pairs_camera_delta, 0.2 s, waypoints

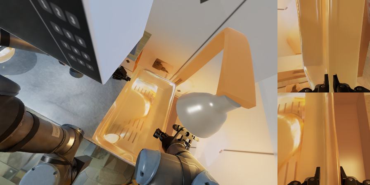R 120 211 533, -10 -5 99, 85 51 11, 33. L -67 -83 631, 80 45 40, -55 26 79, 11. Camera 772, 27 -49 -83

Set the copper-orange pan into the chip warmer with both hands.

R: position x=+20 y=+12 z=-1 rotation rx=-0.5 ry=+0.7 rz=+0.9 grip=-33 | L: position x=+15 y=+15 z=-5 rotation rx=-0.5 ry=+0.5 rz=+0.5 grip=-10
